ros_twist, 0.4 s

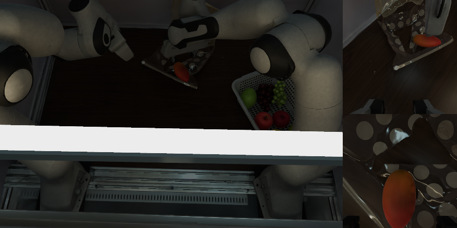R 500 -32 107, -19 7 -98, 44 -88 -15, 73. L 445 207 236, 22 -30 -93, -81 -59 0, 27. Camera -298 19 1150, 45 -1 -89, 3 -100 2

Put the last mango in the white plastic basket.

right_twist: {linear: {x: -0.019, y: 0.008, z: -0.105}, angular: {x: 0.00, y: 0.00, z: -0.01}}
right_gripper: {position: 0.074}
left_twist: {linear: {x: 0.000, y: 0.000, z: 0.000}, angular: {x: 0.00, y: 0.00, z: 0.00}}
left_gripper: {position: 0.028}
